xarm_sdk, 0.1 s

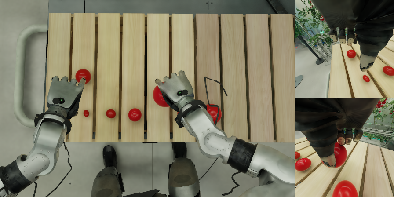R 276 -132 352, -3 -1 -100, -93 -37 3, 58, tips -12 -71 137, -13 -147 138, 3 -89 86, 15 -87 85, 32 -94 83. L 298 105 371, -1 0 -100, 94 -33 -1, 72, tips -6 60 136, -8 152 133, 9 88 86, 22 90 84, 38 96 78. Camera 183 -59 1105, 12 -2 -99, -14 -99 1
right.set_servo_cartesian([276.1, -131.8, 351.7, 178.4, 0.0, -68.1])
right.set_gripper_position(527)
right.move_thumb(-12.1, -70.6, 136.5)
right.move_index(-13.4, -147.2, 137.7)
right.move_middle(2.9, -88.7, 86.1)
right.move_ring(15.3, -87.1, 85.0)
right.move_little(32.5, -93.6, 82.9)
left.set_servo_cartesian([298.1, 105.0, 371.1, -179.4, 0.5, 70.9])
left.set_gripper_position(661)
left.move_thumb(-6.3, 60.3, 136.4)
left.move_index(-7.8, 152.1, 133.4)
left.move_middle(8.6, 87.8, 86.3)
left.move_ring(22.2, 89.8, 84.4)
left.move_little(37.6, 95.7, 77.9)

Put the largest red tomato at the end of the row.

right.set_servo_cartesian([265.3, -156.7, 380.3, 179.1, 0.9, -71.6])
right.set_gripper_position(136)
left.set_servo_cartesian([298.0, 104.9, 371.0, -179.4, 0.4, 70.9])
left.set_gripper_position(686)
left.move_thumb(-6.2, 60.8, 136.4)
left.move_index(-7.6, 151.6, 133.7)
left.move_ring(22.2, 89.8, 84.5)
